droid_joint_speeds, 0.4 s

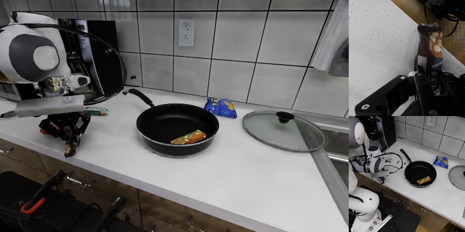R joints 12 2 9 -167 -1 169 -20, 314 123 17, 0 0 -100, -64 77 0, 17. Camera 15 -318 347, 83 30 -47, 34 -94 2

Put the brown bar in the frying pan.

[0.02, -0.53, 0.07, -0.04, 0.28, -0.48, -0.19, 1.00]
